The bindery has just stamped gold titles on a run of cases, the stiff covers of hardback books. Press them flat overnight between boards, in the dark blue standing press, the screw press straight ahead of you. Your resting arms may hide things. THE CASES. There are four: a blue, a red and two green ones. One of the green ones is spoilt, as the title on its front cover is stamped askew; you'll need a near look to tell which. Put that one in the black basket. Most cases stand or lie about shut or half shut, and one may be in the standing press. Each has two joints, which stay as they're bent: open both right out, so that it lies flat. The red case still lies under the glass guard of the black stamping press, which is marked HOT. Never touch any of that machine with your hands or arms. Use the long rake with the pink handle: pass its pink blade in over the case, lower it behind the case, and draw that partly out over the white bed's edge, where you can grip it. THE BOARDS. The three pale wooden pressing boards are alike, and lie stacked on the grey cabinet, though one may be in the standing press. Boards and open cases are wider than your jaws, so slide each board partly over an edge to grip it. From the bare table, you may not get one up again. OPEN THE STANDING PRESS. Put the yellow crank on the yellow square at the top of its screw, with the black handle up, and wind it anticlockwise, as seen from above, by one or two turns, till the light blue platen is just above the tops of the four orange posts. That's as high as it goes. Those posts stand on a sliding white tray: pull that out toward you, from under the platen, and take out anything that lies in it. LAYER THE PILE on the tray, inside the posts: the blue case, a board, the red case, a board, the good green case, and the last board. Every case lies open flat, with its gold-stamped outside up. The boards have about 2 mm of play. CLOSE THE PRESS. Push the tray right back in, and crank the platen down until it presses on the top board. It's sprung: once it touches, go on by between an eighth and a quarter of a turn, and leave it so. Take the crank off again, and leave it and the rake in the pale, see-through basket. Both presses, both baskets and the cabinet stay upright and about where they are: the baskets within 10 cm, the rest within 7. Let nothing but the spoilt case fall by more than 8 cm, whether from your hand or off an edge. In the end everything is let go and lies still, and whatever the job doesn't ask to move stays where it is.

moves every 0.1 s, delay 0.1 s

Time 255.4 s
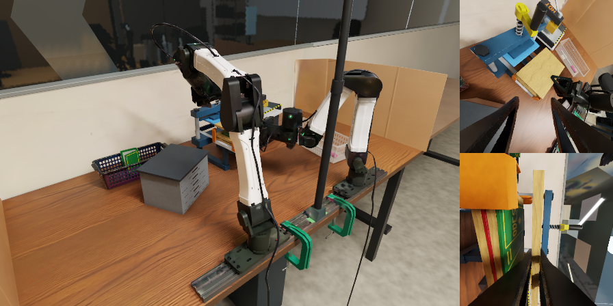C528 R517609515419502558498400502009 L489582499534571561593464490050

R499511501
R499518501500500497492
R498521501499500495492
R499521501499500496492
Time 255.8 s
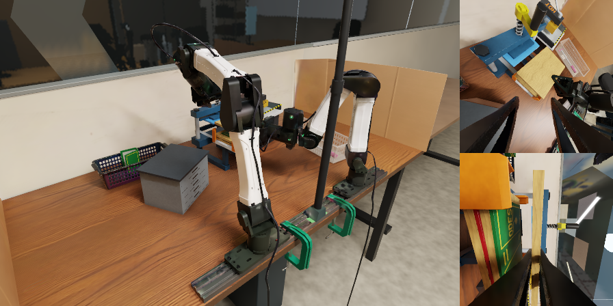C528 R517609516419499559502400501009 L489582499534571561593464490050

R499520500499500497492
R499521500499500496492
R499518500499500495492
R498514500500500496492
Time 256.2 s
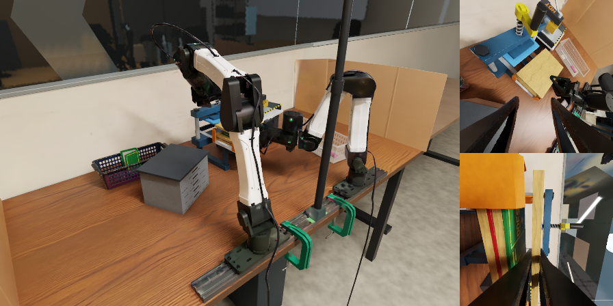C528 R517612516419500559501400501009 L489582499534571561593464490050

R498512500500500497492
R498512500500500497492
R499512500500500496492
R499509500
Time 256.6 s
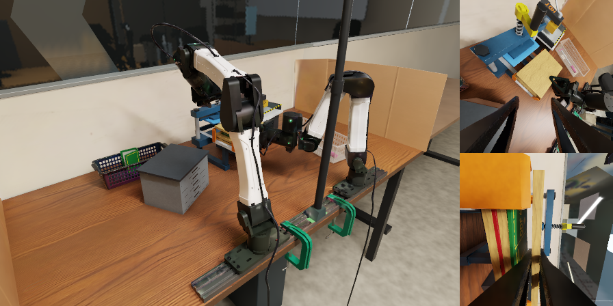C528 R517613516419501559500400501009 L489582499534571561593464490050

R499505500
R499505500
R500503500
hold
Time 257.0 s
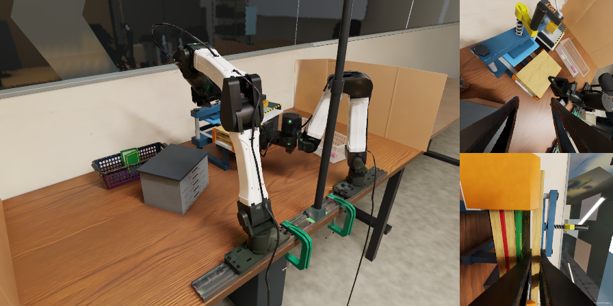C528 R517614516419502559499400502009 L489582499534571561593464490050

hold
hold
hold
hold
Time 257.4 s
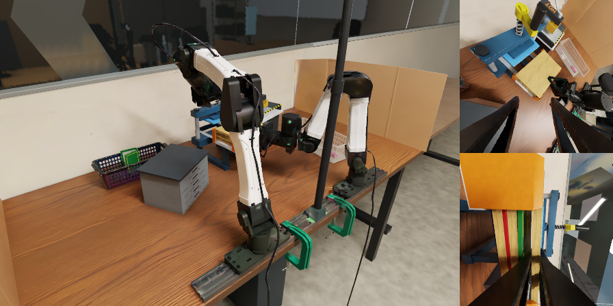C528 R517615516419502559498400501009 L489582499534571561593464490050

R500500500496500496492
R499500501491500492492
R499496501492500495492
R499495501494501501492
R499498501497501502492
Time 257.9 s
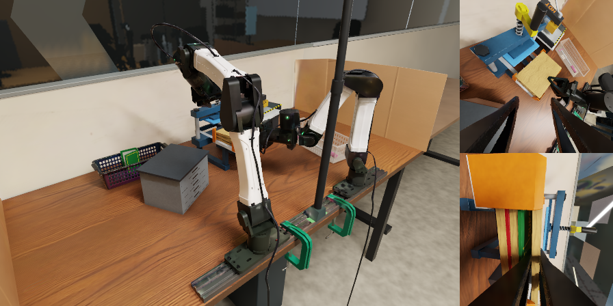C528 R517615515419512558490401507009 L489582499534571561593464490050

R499498501
R499498501
R499498501
R499497501
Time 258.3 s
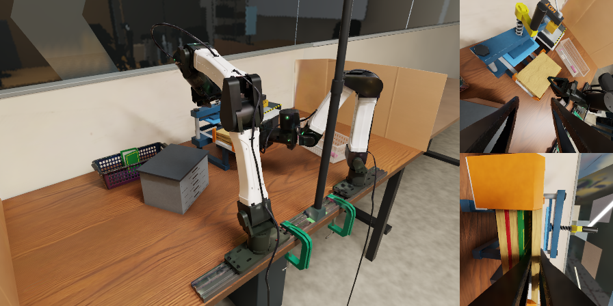C528 R517615515419512558491401508009 L489582499534571561593464490050

R499497501
R499497500
R499497501
R499497500
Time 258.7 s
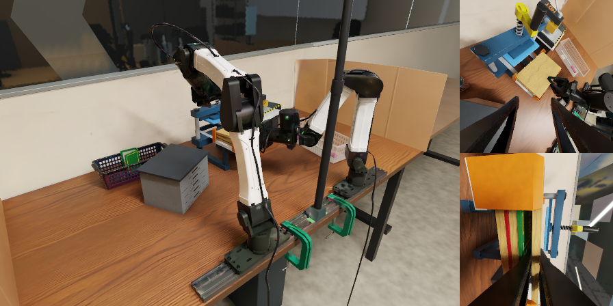C528 R517615516420513558491401509009 L489582499534571561593464490050

R499497500
R499498500
R501500502500501499514
R503502503500502498511
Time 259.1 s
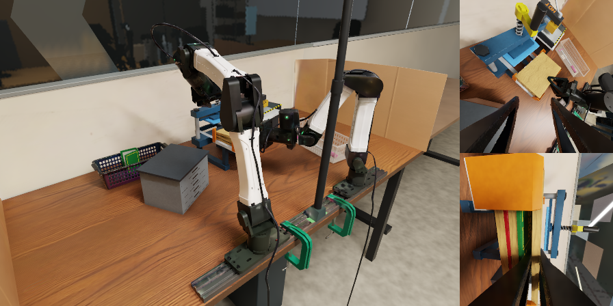C528 R517615516420513558491401509010 L489582499534571561593464490050

R511502496500502498508
R519506488500502497500
R527506482
R530504478
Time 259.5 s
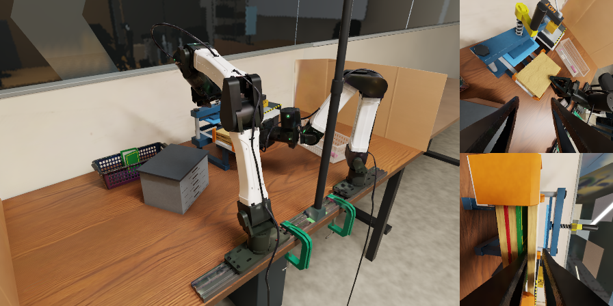C528 R519615515421514559489401509019 L489582499534571561593464490050

R528502475500500500500
R526501473500499501500
R517504479500497500500
R509507487499497499500
